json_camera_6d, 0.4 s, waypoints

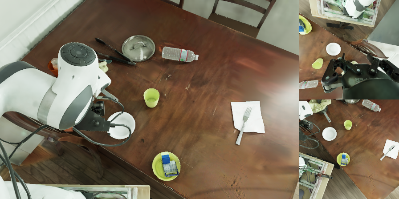R -234 58 739, -26 44 86, -97 -7 -25, 85. Camera 1011, -1 -45 -89
{"arm": {"position": [-0.234, 0.058, 0.739], "rotation": [0.048, 0.894, -0.446, -0.965, -0.073, -0.252], "gripper": 0.085}}

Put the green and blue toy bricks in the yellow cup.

{"arm": {"position": [-0.179, 0.094, 0.756], "rotation": [0.056, 0.931, -0.360, -0.973, -0.030, -0.228], "gripper": 0.079}}
